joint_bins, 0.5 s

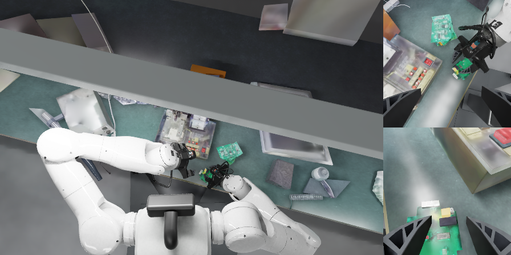R joints 57 34 -113 -115 22 21 8, 240 -154 16, 42 48 -77, 75 -66 0, 46. L joints -19 -58 25 -133 -118 38 27, 253 -53 262, 12 -42 -90, -96 -27 0, 89. Camera 52 -47 1344, 31 -1 -95, -2 -100 1

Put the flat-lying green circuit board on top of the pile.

128 128 128 128 128 129 128 18 128 128 128 128 128 128 128 255
